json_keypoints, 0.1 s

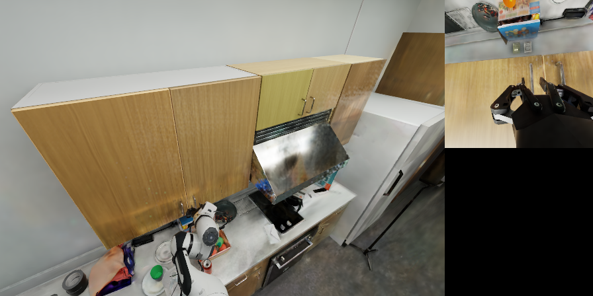R 715 70 585, 85 20 -48, -23 97 0, 44. Camera 19 14 1455, 82 -12 -56, -14 -99 0
{"arm": {"points": [612.9, 46.2, 642.9, 722.6, 38.9, 585.0, 707.8, 101.7, 585.0]}}

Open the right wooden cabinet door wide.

{"arm": {"points": [620.6, 47.7, 641.2, 724.6, 60.5, 581.5, 718.8, 84.0, 581.4]}}
